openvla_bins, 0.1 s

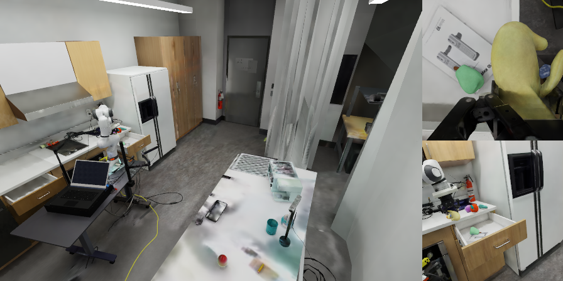R -1359 -71 2790, 7 83 55, -48 51 -72, 57. Camera 1543, 0 -88 -48

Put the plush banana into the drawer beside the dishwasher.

121 130 119 127 128 129 51
